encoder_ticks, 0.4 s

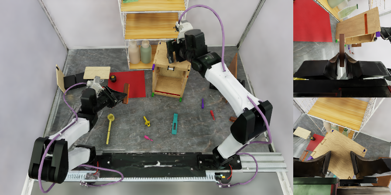R joints 25 93 91 -26 4 1, 434 -101 289, 82 34 -45, 38 -92 0, 70. L joints -10 64 20 24 27 -54, 296 149 137, 75 -59 -28, -6 -49 87, 17. Camera -189 12 955, 50 2 -87, 0 -100 -3
2332,3111,3084,1755,2093,2056,70,1939,2772,2273,2321,2359,1429,17

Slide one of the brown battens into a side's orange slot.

2331,3120,3081,1743,2077,2047,70,1849,2830,2295,2492,2374,1214,0
